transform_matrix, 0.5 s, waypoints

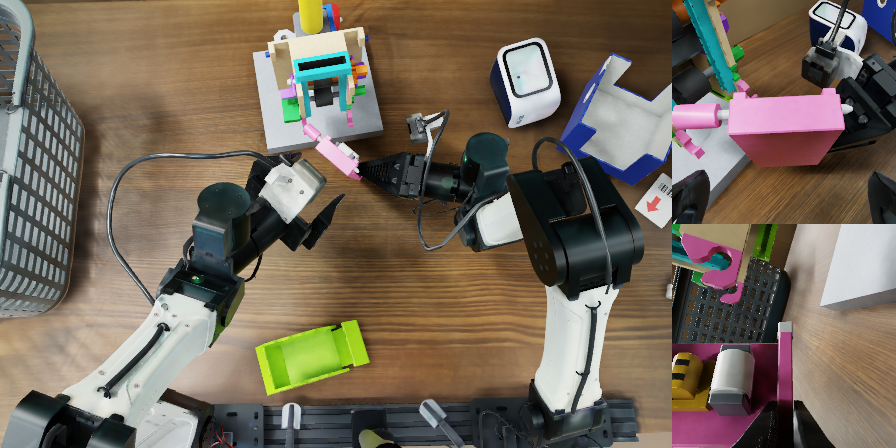R 381 -10 77, 25 96 -11, 29 -18 -94, 9. L 331 66 165, 69 -63 -36, -70 -70 -12, 79. Camera 44 41 903, 29 0 -96, -2 -100 0
right matrix: 0.925 0.288 0.248 0.381 -0.203 -0.178 0.963 -0.010 0.322 -0.941 -0.106 0.077; gripper: 0.009
left matrix: 0.175 -0.703 0.690 0.331 -0.332 -0.701 -0.631 0.066 0.927 -0.118 -0.356 0.165; gripper: 0.079

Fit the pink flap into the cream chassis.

right matrix: 0.927 0.284 0.243 0.380 -0.198 -0.180 0.964 -0.009 0.317 -0.942 -0.110 0.076; gripper: 0.000
left matrix: 0.237 -0.673 0.700 0.334 -0.320 -0.735 -0.598 0.063 0.917 -0.083 -0.390 0.144; gripper: 0.080
